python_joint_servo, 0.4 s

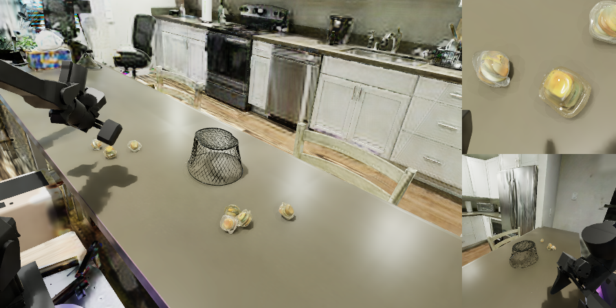R joints 45 95 61 -9 -3 21, 317 328 132, 49 56 -67, 52 -81 -29, 77. Camera 59 -506 517, 60 63 -49, 74 -67 5
arm.servo_j([0.785, 1.651, 1.070, -0.153, -0.046, 0.360])
arm.gripper.move(0.077)

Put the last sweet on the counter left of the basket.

arm.servo_j([0.718, 1.438, 0.912, -0.099, -0.075, 0.315])
arm.gripper.move(0.079)
